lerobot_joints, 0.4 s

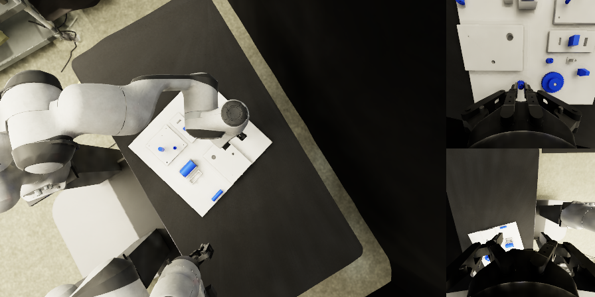R joints 1 -40 0 -153 1 113 45, 337 -241 315, 1 1 -100, -100 0 -1, 85. L joints -5 42 -17 -96 16 135 91, 638 22 54, -1 0 -100, -26 97 0, 14. Camera 546 -74 1176, 3 4 -100, 85 -52 0
{"right_j1.pos": 0.9, "right_j2.pos": -40.2, "right_j3.pos": 0.3, "right_j4.pos": -152.9, "right_j5.pos": 0.7, "right_j6.pos": 113.4, "right_j7.pos": 45.5, "right_grip.pos": 100, "left_j1.pos": -5.1, "left_j2.pos": 41.6, "left_j3.pos": -16.7, "left_j4.pos": -96.3, "left_j5.pos": 15.7, "left_j6.pos": 135.4, "left_j7.pos": 90.9, "left_grip.pos": 17}

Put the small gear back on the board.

{"right_j1.pos": 0.9, "right_j2.pos": -40.2, "right_j3.pos": 0.3, "right_j4.pos": -152.9, "right_j5.pos": 0.7, "right_j6.pos": 113.4, "right_j7.pos": 45.5, "right_grip.pos": 100, "left_j1.pos": -5.9, "left_j2.pos": 43.2, "left_j3.pos": -16.3, "left_j4.pos": -95.4, "left_j5.pos": 16.2, "left_j6.pos": 136.2, "left_j7.pos": 90.2, "left_grip.pos": 0}
